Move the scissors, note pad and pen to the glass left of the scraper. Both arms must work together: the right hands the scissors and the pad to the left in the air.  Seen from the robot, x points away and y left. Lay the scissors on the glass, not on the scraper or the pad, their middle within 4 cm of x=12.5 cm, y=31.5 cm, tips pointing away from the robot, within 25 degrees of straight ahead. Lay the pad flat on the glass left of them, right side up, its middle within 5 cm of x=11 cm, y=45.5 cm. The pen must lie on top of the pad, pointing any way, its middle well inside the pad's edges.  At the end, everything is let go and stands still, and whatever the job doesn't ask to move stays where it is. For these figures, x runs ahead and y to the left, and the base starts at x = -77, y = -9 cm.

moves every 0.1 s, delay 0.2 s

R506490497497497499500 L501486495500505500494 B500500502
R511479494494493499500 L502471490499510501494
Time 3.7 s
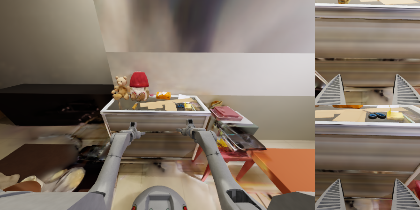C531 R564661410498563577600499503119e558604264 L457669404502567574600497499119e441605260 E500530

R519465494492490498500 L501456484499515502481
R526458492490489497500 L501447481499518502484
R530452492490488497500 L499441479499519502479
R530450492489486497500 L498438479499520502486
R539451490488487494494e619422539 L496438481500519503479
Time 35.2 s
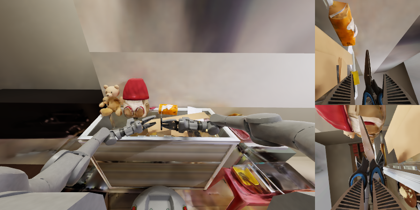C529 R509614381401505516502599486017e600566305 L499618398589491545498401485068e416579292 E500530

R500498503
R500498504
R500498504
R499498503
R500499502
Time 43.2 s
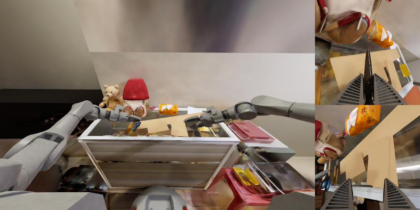C529 R563619386438567542572569496077e633541275 L461627407571556543568430477022e400560293 E500530

R552497513506507473517 L441507507503501528500e488470502
R530489512508505485513 L459497510504500517500
R528481517511504486507 L463499509504501517500
R542478522513505479512e501484490 L453508508503501522500
R551476527514507473512e500490496 L447508510503501525500
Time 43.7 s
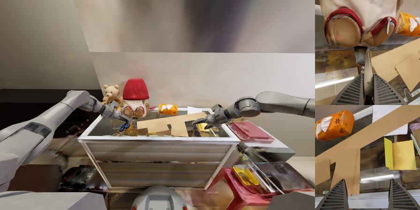C529 R584625386473582550593536492102e635535269 L437631409544578545590465473022e395549293 E500530

R537483524511506479512 L457512511503501520500
R527506510506504484508 L468514512502501515500
R516520501502502491500 L481515513502500509500e505494509
R507523498500501496500 L493514514502500503500e506496510
R504516498 L494504510
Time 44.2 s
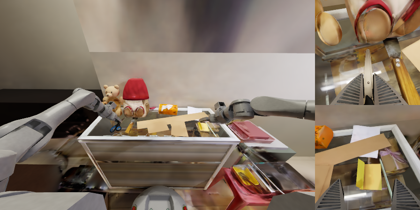C529 R604622394507576564599502486118e635531268 L417641413516587546595498470022e396546295 E500530

R502508498 L497499505
R502504499 L500499503
R502503499 L499499503
R502503498 L499500502
R502502499 L499500502
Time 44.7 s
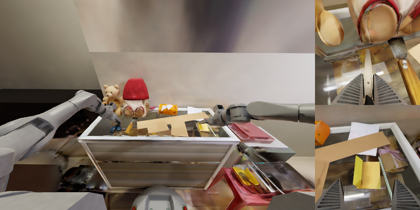C529 R604626394509576564599501486118e635531269 L415642415516587548596499471022e397545297 E500530

hold
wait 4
R500508502 L500502500
R500515504500501500500 L500504500
R499522506500502500494 L500506500
R499526508500502500494 L501508499
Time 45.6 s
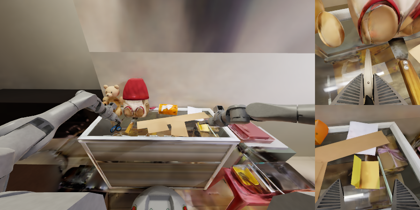C529 R605629394510576564599500485118e635530272 L415642416515586548596499470022e397545297 E500530

R498527508499501500488 L501508499
R497524509499501501488e493496523 L500508499
R497518509500500501488e494497519 L499506499
R499513508500499500492 L500505499
R499508503 L500504499
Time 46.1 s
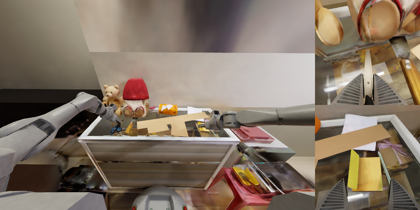C529 R606640399511576564598500482097e633530280 L415645416515586548596499470022e397546297 E500530

R498503501 L501503499e500496502
R497500501 L501502499e500496502
R497499501 L497498501
R497499501 L497499501
R497499501 L498499501
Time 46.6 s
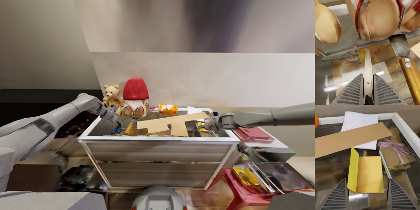C529 R606643399512576564599499483094e632530282 L416646416516586548595499470022e397546297 E500530

R498499502
R498499502
R499499501
hold
hold
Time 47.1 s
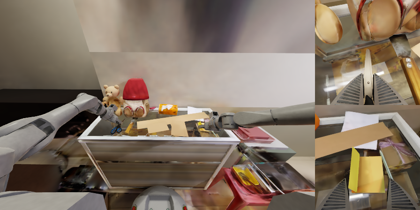C529 R606642399511576564599500483094e632530283 L415646416516586548595499470022e397545297 E500530

hold
R500502502
R500504503
R500506504
R501507505500501500500
R501507504
R500507503
R500504502500500500494 L500501500499500500529
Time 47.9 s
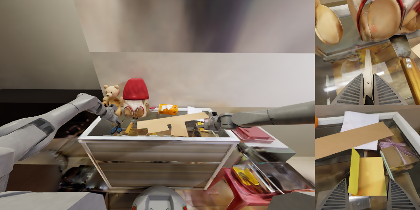C529 R606644401511576564598500482094e631531284 L415646416516586548595499470022e397545297 E500530

R500502501500500500494 L500501500499500500529
R500501500500500500488 L502500500500500500517
R500500500500500500488 L501501498
R500500500500500500488 L500502498
R500500500500500500488 L499501499
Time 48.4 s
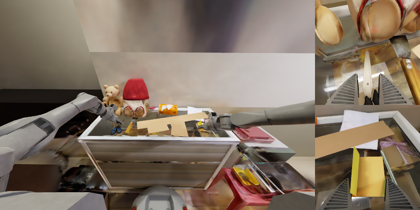C529 R606645402511576564598500482081e630531285 L415645416515586548595499470048e397545298 E500530

R500500500500500500494
R500500500500500500494
R500500500500500500494
R500500500500500500504
R501500500
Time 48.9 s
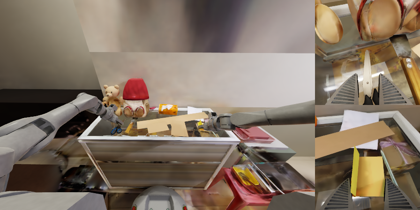C529 R606645402511576564598500482079e631531285 L415646416515587548596499471048e397545297 E500530

R501501500
R500501501
hold
R500491500 L500492498
R500483500 L499483496
R496474501501497499500 L497476493500501501500
R491470500501495498500 L499472492501502501500
R480470501503489496500 L507472492503506502506
R471473502504484494500 L514477491504509502506
R462482501505480493500 L527483490506513502512
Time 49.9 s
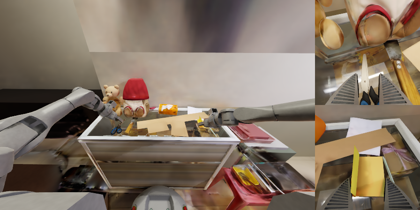C529 R602635402509575565599499488079e632528282 L417635414516586549595500468049e394542294 E500530

R456487502506477492500 L535485492508517503510
R453491500506476492500 L540488491509519504513e490491485
R452491501506475492500 L541489491510519504509
R453492500506475492500 L541486492510520504513
R454492500506475492500 L541489491509520504510
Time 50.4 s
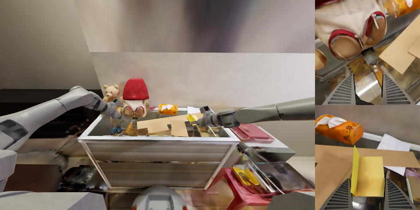C529 R581627403491568573596486525079e632525281 L434626409526580554582511444066e389539287 E500530

R454492500506476492500 L543488492509520504513
R454491501506476492500 L543488492510520504510
R454491501506476492500e494499514 L544488491510520503513e499506496
R454491502507475492500e493500515 L544489490509520503509e501508499
R456496500506476492500 L546492488508520503513
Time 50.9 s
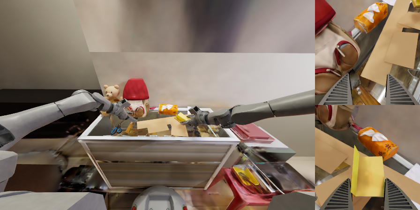C529 R553621403465562570569467564079e629521288 L457617406541572556554531422088e387537284 E500530

R454495500506476492500 L547490490509521503510
R451491501507475492500 L547487491510521503513
R451492501507475492500 L546486491509520503509
R453493501506476492500e483501523 L545486491509520503513
R455493500506477492500e482504523 L544486493509519503510
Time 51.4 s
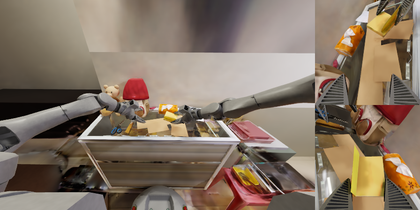C529 R533617403447561559535452581079e624519297 L477613402554567551525545414105e388540285 E500530

R465498499504481494500 L536489494508516503509
R470499499504484495500 L530491494506513502506
R483499500503492497500 L516496496503507501500e505507505
R493501499 L506499498e502506501
L501503497
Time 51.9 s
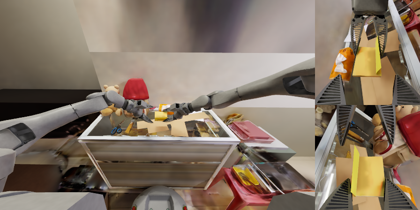C529 R514614403436562545502443582079e616519306 L494607399564563544500557418118e391542290 E500530

L500504498
L499502499
L499502499
hold
hold
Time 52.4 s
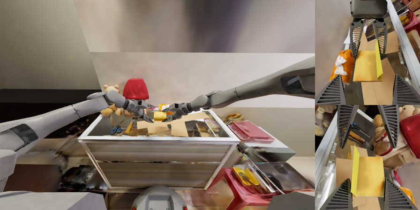C529 R513614403436563544501443582079e616519307 L495607398564563543499557418118e392543291 E500530

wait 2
L504504503
L508507506500501501500
L513511507
L515511510
L515511509500502500494
L515509509500502500494
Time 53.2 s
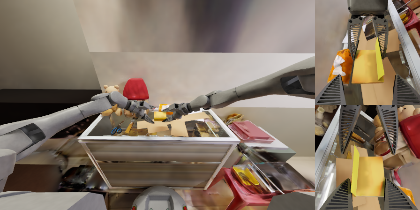C529 R513614403436563544500442582079e615519307 L498611401564564543498557418118e394545294 E500530

L512506506500501500488
L509505504500500500491
L505503502500500500488
L502501502500500500488
L500500502500500500488
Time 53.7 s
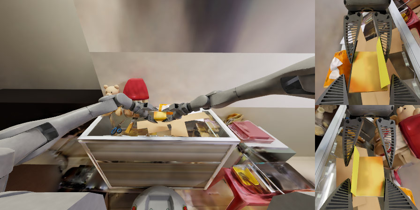C529 R513614403436563544500442582079e615519307 L503614404564564542496557418102e399548298 E500530

L501500500500500500488
L501501499500500500488
L501500500500500500488
L501500500500500500494
L501500500500500500494
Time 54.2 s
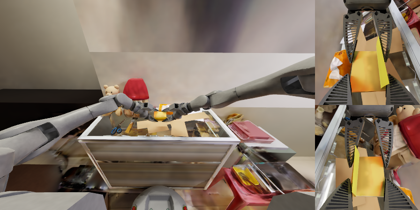C529 R513614404436562545501442582079e615519307 L503615404564565542496557418084e399548298 E500530

L501500500500500500494
L501500500500500500504
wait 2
R500500500499499500530
R500500500499499500530
R500499502500500500517
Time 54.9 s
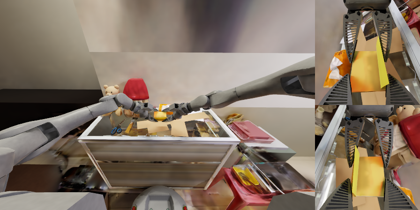C529 R513615403436563544500443582090e615519307 L503615404564565541496557418084e399548299 E500530

R500499501
hold
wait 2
R509493496500501500500 L488500501
R517486491500502500500 L477500502
R533488490497507500500 L460502502498496499500
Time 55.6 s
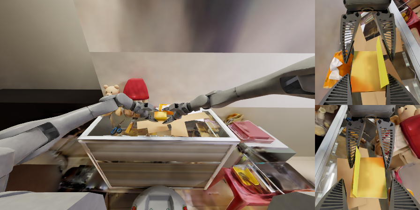C529 R513613402435563544500443582106e617518305 L502615404564564542496557418084e398547297 E500530

R542490492495511501500 L450505500497493498500
R550497496492517502494 L440509498495488496500
R554502499490521502494 L436511497493484495500
R557508501488524502488e517508474 L432515495491481495500
R558510502488525502488e514511477 L430516495490479495500
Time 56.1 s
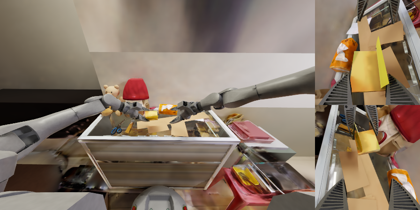C529 R534611398445567550520453586100e625516294 L478615405561563548513552415084e391543288 E500530

R558513500487525502488 L429517494490479495500e487492470
R558512501488525502492 L430517494490479495500e490493472
R558510503488525501488 L431524489489479495500
R558511503488525501491 L430521491489479495500
R557511503488525501489e500506500 L429516493490479495500
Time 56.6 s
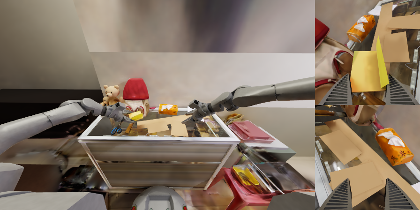C529 R560617398464577553556472578079e630518286 L448619404551564557546536419084e385539275 E500530

R558512502488525502493e499507503 L429514494491479495500e497496485
R560520496486525502490 L429514494491479495500e498501487
R560518497486525501493 L433525488488479493500
R558515500487525501489 L434521490489479493500
R558516499487524501492 L433512495491479494500
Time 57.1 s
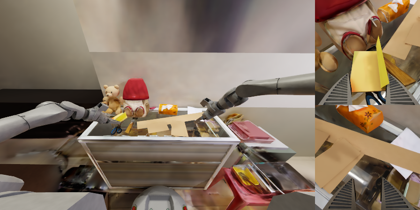C529 R592623400485588545589491546058e628519290 L411627401534571562579515440084e383536268 E500530

R555517499488523501489e486511523 L441514496492481495500e501514501
R551518498488522501492e483516526 L451515498494484495500e502520504
R542528493489518500494 L470528494494489495500
R531530494491513500500 L480528496496493497500
R515527497495506500500 L492522500499497498500
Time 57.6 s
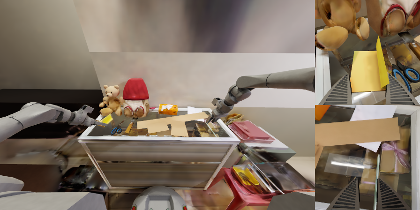C529 R616629401497595532599499511042e623522299 L384633400522576562593502464084e383540269 E500530

R505525498498502500500 L499520501
R499515499 L502511501
R500506500 L502503501
R499502501 Le501505499
hold
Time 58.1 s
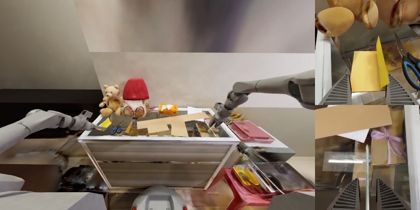C529 R622639399500597526600500502040e618528305 L380643400520577561595499469084e384545271 E500530

L502503497
L501503497
hold
hold
hold
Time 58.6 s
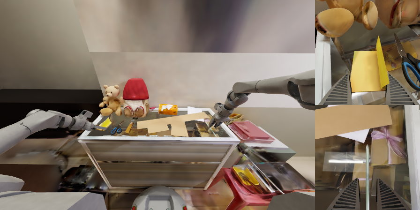C529 R622639399500597526600500502040e618528305 L381643400521576561595500469084e384546271 E500530

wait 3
R500502500 L500501500
R500504500 L500502500
R500505500 L500503500
R500505500 L499503500
R500505500 L500503501
R500505500 L500503501
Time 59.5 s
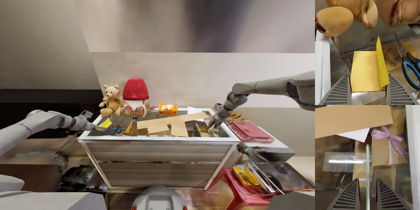C529 R622641399499597526600500502040e617529305 L381643399521576561595499469084e385546271 E500530

R500505500 L500503501
R500505500 L500502501
R500505500500500500494 L501502501
R500505500500500500494 L501502501
R500506500500500500488 L500503501e502507500
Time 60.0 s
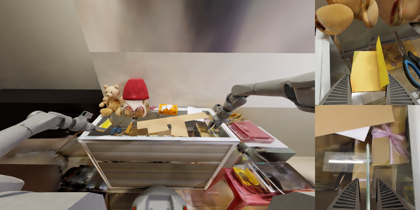C529 R622643400499597526600500502038e617530305 L381645399521577561595499469084e385547271 E500530

R500505500500500500490 L499504501e502508500
R500504500500500500495 L502505499
R501503500 L501503499
R501503500
R501503500
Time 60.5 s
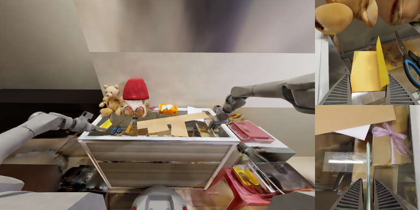C529 R622645400499596526600500502024e617531305 L381646400521576561595499468084e385549271 E500530

R501502500
R501502500
R501503500
R501503499
R500500500
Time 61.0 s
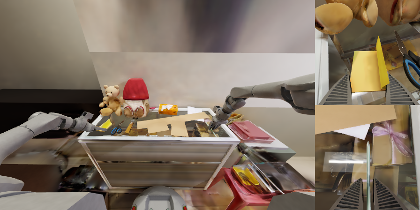C529 R622647400499596526600500502024e617532305 L381646400521576561595499468084e385549271 E500530

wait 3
R500500500500500500494
R500501500500500500494
R500501500500500500492
R500501499500500500494
R500501500500500500493 L500500500500500500525
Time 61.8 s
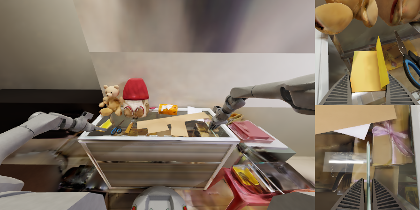C529 R622647400499596526600501502016e616532305 L381646400521576561595499468084e385549271 E500530

L500500500500500500525
R500501500500500500495 L500500500500500500515
R501501499500500500495
R501501499500500500495
R501501499500500500495
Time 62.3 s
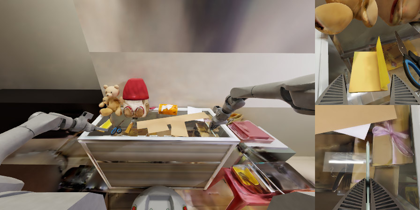C529 R621647400499596527600501502007e616532305 L381646400521576561595499468106e385549271 E500530

R501500499500500500495
R501500499499500500504
hold
R502501498
R502502498
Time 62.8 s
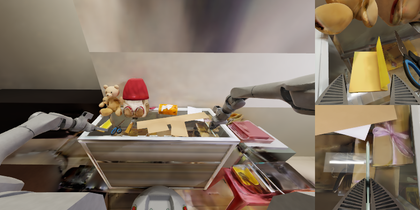C529 R621646400498596527600501502007e616532305 L381646400521576561595499468106e385549271 E500530

R502502498
R502501499
hold
hold
hold
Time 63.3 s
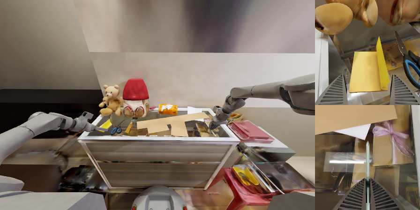C529 R621647400498596526600501502007e616532306 L381646400521576561595499468106e385549271 E500530

hold
R500500500 L499491497
R500499500 L498481494
R500497500 L496473490
R500495500 L496469487
R500494501 L495468486
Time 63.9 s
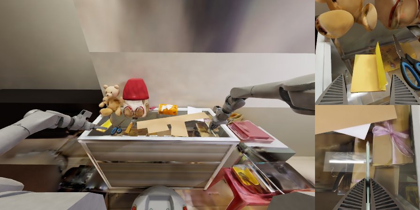C529 R621647400498597526600501502007e616532306 L381640399521576562595499469106e384546269 E500530

R501493502 L494469485e496489484
R501494502 L495475486e497496486
R501494502 L501486486
R501496502 L501497490
R500497502 L501500496
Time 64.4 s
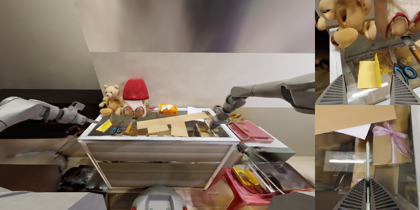C529 R621645399498597526600501502007e616531306 L378622394520576562595500469106e381539262 E500530

R500497502 L502502498
R500497502 L502501499
R500497502 L502501499
R500498502 L502500500
hold
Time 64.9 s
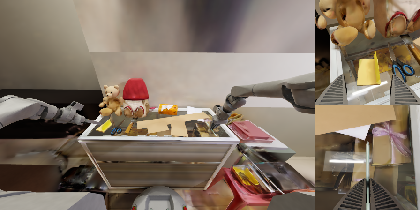C529 R621644400499597526600501502007e617531305 L378621392520576561595500469106e381538260 E500530

hold
hold
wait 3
R500491500 L512499501502504501500
R500482500 L523498502503508502500
R493474501502497499500 L536497503505513504494
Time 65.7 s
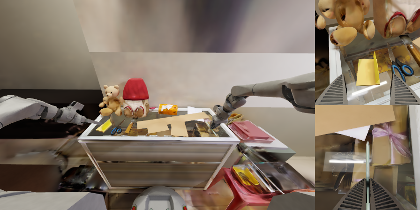C529 R621644400499597526600501502007e617530305 L379621392521576561595500468106e381538260 E500530

R485470501503494498500 L542495505507515505494e500518491
R469472502505489497500 L547496504508516506488e501522492
R459476503506484495500 L553498504508517504491
R445482505508480495500 L553497504508518505489
R437487505509477494500e506501493 L551496504508517505493
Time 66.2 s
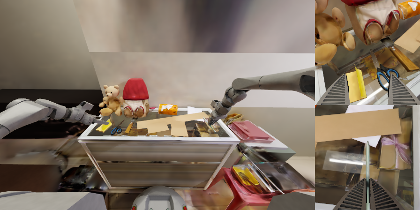C529 R612632400499595530599497514007e621523301 L398618394530572563584511447094e381543257 E500530

R432491504509475493500e503506497 L551494505508517505490e503515504
R432496499508476494500 L550494505508517505493e504517507
R431497499508476494500 L553490507508517504490
R429493504510475494500 L552489507509517505493
R428491505510474494500 L550487509510517505490
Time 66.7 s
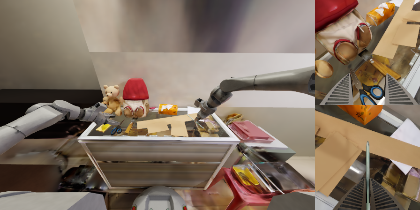C529 R581626401495590542584481551007e622522300 L424618395542567560563526427076e382548259 E500530

R427491504509475494500 L551488508509518505493
R427492502509475494500e483507519 L551486508509518505490e507513519
R426492502509474494500e481509519 L550483510510517505493e508514520
R431501495507475493500 L553486509509517504490
R429498498508475493500 L552486508509517504494
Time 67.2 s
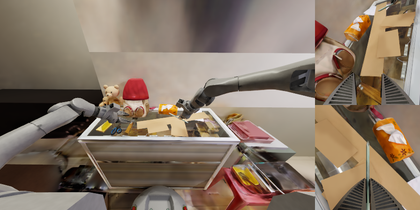C529 R545620405484583554551460577007e615520308 L449616397554565554535541416058e385551267 E500530

R427494500508476495500 L549485509510517504491
R431496498507476494500 L548486508509516504493
R444498498506480495500e476505515 L540487508508513503493
R453497499505484496500e481507511 L533488507507511502500
R474501498502492498500 L519493504504506501500
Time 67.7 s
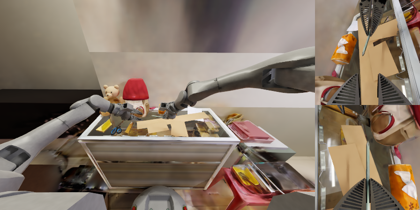C529 R512617405470578555510445583007e603520317 L473613399563563546507554416043e390556278 E500530

R489502498 L507495503
R496500500 L501498501
R497499500
R497499500
R496499500
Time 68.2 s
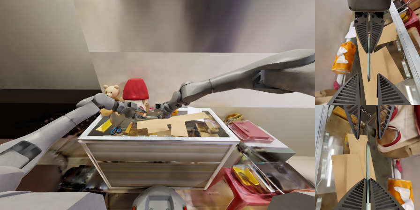C529 R504617404467577554500443582007e598521319 L479610400565562544500557418040e392557283 E500530

R497500500
hold
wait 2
L505504503
L510509506
L513513508500501500494
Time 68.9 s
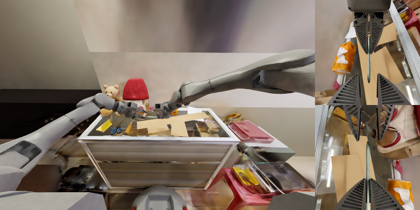C529 R503617404467577554500443582007e598521319 L480610400565562544500558418040e393557283 E500530

L514513510500501500494
L512509509500500500491
L509506507500500500494
L504504504500500500488
L501501502500499500488
